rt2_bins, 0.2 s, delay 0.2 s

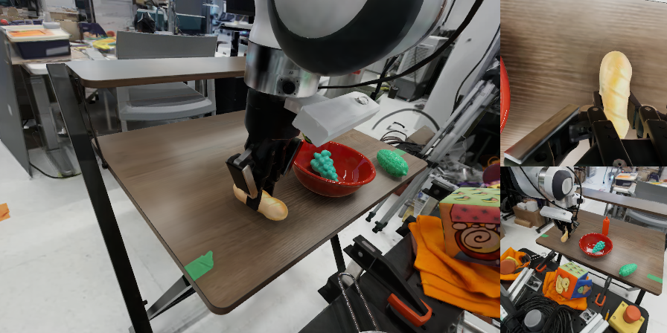R 497 184 30, -1 0 -100, -19 98 0, 27. Camera 260 426 291, 63 -57 -53, -60 -79 13

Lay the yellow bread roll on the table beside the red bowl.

0 128 128 128 128 128 128 255
